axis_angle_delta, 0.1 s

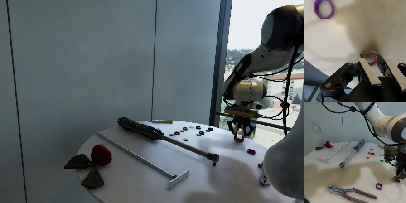R 342 -455 17, 0 0 -100, 100 5 0, 32. Camera 18 470 347, 74 -66 -16, -66 -75 4

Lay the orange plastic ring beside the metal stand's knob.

position: -0.5 3.0 4.9; rotation: 0.90 0.41 0.13 0.7; gripper: 0.0
